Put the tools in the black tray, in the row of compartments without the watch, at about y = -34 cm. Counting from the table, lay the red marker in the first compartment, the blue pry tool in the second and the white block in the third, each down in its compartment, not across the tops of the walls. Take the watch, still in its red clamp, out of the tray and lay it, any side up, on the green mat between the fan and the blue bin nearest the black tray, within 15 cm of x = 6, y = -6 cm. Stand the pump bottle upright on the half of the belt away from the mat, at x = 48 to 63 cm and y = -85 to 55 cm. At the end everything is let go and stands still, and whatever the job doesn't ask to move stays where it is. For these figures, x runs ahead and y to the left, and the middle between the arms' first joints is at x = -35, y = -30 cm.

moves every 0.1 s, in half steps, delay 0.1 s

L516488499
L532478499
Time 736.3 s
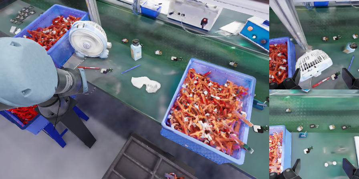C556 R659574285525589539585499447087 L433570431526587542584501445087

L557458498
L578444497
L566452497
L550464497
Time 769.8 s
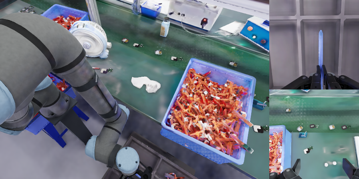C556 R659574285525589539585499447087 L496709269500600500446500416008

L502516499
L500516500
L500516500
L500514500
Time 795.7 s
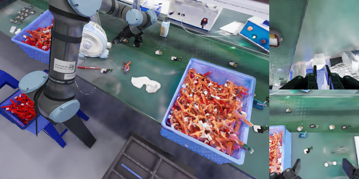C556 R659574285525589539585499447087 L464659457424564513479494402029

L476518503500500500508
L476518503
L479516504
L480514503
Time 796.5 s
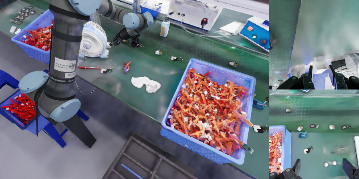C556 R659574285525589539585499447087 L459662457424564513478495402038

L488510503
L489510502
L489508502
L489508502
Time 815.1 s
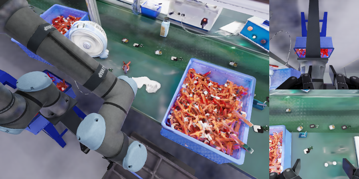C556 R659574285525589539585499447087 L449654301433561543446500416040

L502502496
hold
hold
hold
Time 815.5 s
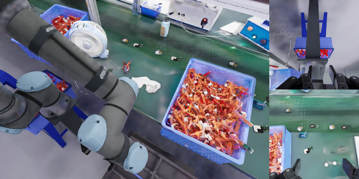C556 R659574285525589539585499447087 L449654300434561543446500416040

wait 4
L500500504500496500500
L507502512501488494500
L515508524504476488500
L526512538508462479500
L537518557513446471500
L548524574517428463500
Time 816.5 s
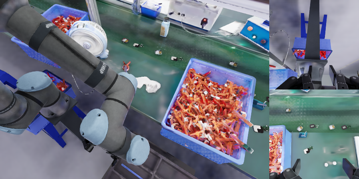C556 R659574285525589539585499447087 L451655303433564538454504411040

L554528591521412459500
L558532610527396453500
L560534628532382450500
L559534645537370449500
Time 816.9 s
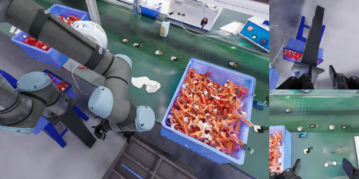C556 R659574285525589539585499447087 L457658313434573520488517402040

L554534660540358447500
L544534675544348449500
L533532687547340450500
L520530697549332453500
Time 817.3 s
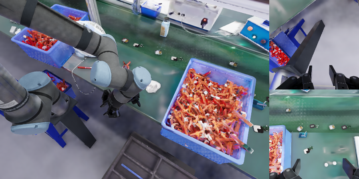C556 R659574285525589539585499447087 L464662331447585498548528417040

L504526704550328455500
L487522708549324458500
L468518708549324461500
L452514704548324463500
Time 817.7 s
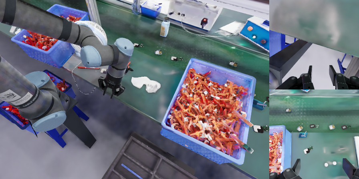C556 R659574285525589539585499447087 L465666356471595487594526476040

L435508695546328464500
L421504685544334468500
L410502671542342469500
L404498653539352471500
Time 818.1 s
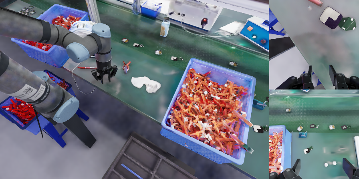C556 R659574285525589539585499447087 L457667382496600495583506556040

L400496635535364473500
L402496615533378477500
L407494597528394480500
L419494578524410483500
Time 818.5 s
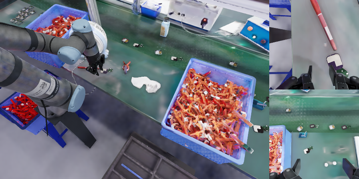C556 R659574285525589539585499447087 L445667398505599510540488591040

L432496561519428486500
L451496542514448489500
L467498527510468494500
L481498514505482497500
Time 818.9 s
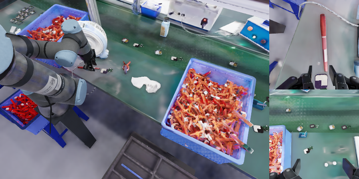C556 R659574285525589539585499447087 L438666405506598520512480597040

L491500508503490498500
L495500503
hold
hold
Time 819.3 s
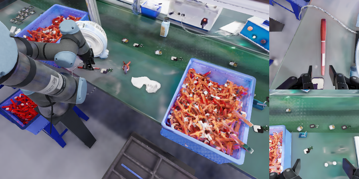C556 R659574285525589539585499447087 L436666406506598521508478597040

hold
hold
hold
L503504505498502501482
L504510507498502501482
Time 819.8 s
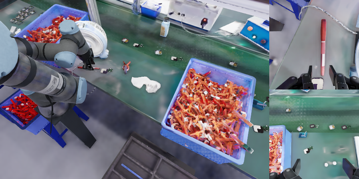C556 R659574285525589539585499447087 L436666406506597522508478597040

L506512510498502501482
L506514513
L506514513500500500490
L506514513
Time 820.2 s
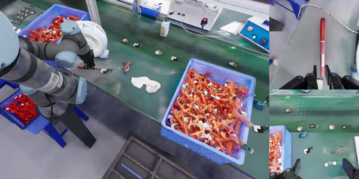C556 R659574285525589539585499447087 L437668407506598521508479597021

L506512510
L505510509
L504510507
L503510505
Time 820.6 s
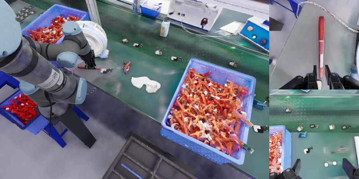C556 R659574285525589539585499447087 L438669408506598521508479597021

L502510503
L501510502
L501510502
L501508502
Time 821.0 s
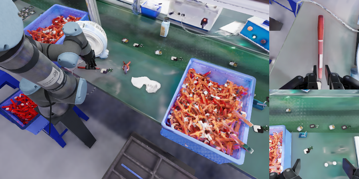C556 R659574285525589539585499447087 L438670409506598521508478597021

L501508502
L500508500
L500508500
L500508500
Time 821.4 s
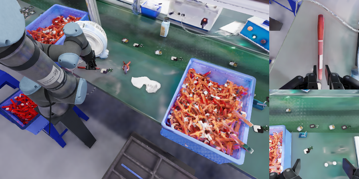C556 R659574285525589539585499447087 L438671409506598521508478597021

L501510502
L501510502
L501510502
L500508500
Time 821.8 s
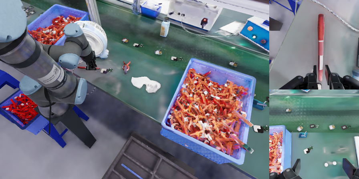C556 R659574285525589539585499447087 L438672409506598521508478597021

L500506500
hold
hold
hold
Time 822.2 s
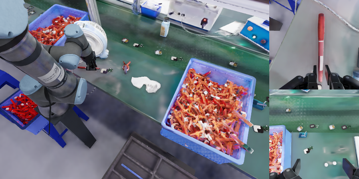C556 R659574285525589539585499447087 L438673409506598521508478597021

hold
hold
L500500500500502500478
L500500500500502500478
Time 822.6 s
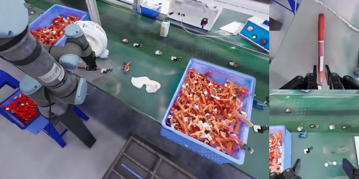C556 R659574285525589539585499447087 L438673409506598521508479597021

L500500500500500500478
hold
L500500500500500500487
L500500500500500500490
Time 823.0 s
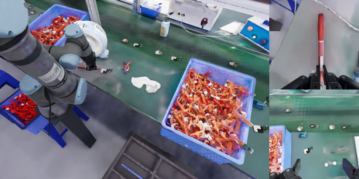C556 R659574285525589539585499447087 L438673409506598521509479597010

L500500500500500500490
L500500500500500500490
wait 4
L500480496
L498462492
L498430492
L497404495
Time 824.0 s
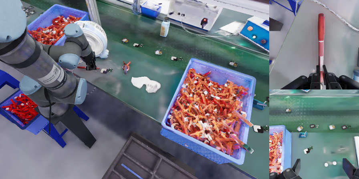C556 R659574285525589539585499447087 L438671408506598521509479597010

L498418497
L499438498
L499462498
L500480500
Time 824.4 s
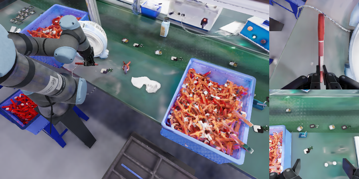C556 R659574285525589539585499447087 L438661408506598521509479597010

L500490500
L501494502
hold
hold
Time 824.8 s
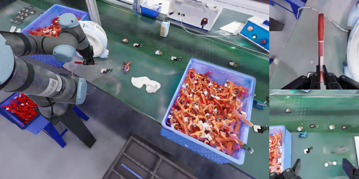C556 R659574285525589539585499447087 L438660408506598521509479597010

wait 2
L503502498
L516502495
L534502486497504499490
L556500477496506498490
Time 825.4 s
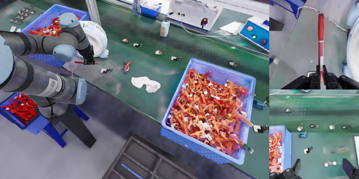C556 R659574285525589539585499447087 L438660408506598521509479597010

L581500464493510497490
L605500449492512495490
L627502431491514496490
L643504412489516497490
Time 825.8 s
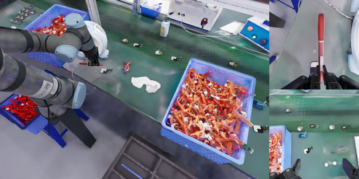C556 R659574285525589539585499447087 L447660404508598518512481597010

L657506389487518498490
L665508363488518500490
L668512338487520501490
L664516312488520503490
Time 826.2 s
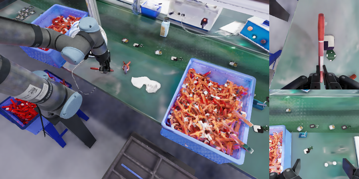C556 R659574285525589539585499447087 L466661392510599513519485597010

L655522287489522505490
L613518329490516504490
L601522313491518505490
L588526296493518507490
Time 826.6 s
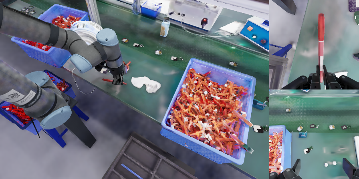C556 R659574285525589539585499447087 L486663367510599506528491596010

L581530266494520509490
L567536243495520508490
L544528297497516507490
L527530293497514507490
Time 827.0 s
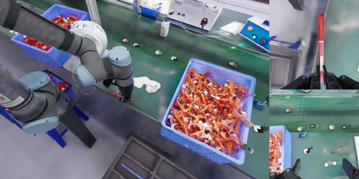C556 R659574285525589539585499447087 L495666343507600503535494593010

L511532293500514507490
L498536283500514507490
L485536281500514507490
L473536296501514506490
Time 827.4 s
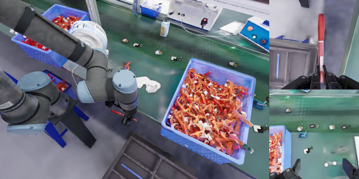C556 R659574285525589539585499447087 L497670318504600502541496591010

L467532321501512506490
L467528356502510503490
L473520395502508503490
L481514434
